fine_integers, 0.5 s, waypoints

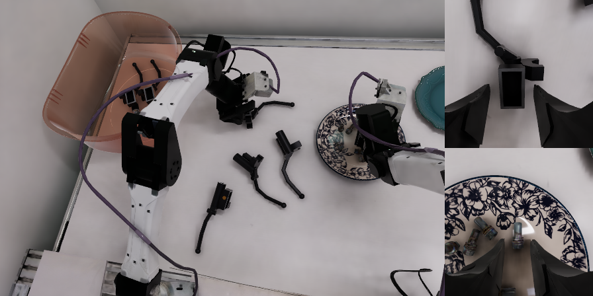R 425 -212 31, 76 -20 -62, -25 -97 1, 29. L 488 128 38, 3 -49 -87, -100 -9 1, 51. Camera 2 3 876, 40 18 -90, 7 -98 -16
42522,-21249,3097,27022,-3295,13125,2860,48822,12805,3829,20199,-18449,5203,5113

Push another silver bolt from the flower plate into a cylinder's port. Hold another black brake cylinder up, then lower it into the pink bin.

42610,-21226,3147,27011,-3270,13179,2956,48766,12728,3429,20272,-18479,5089,5172
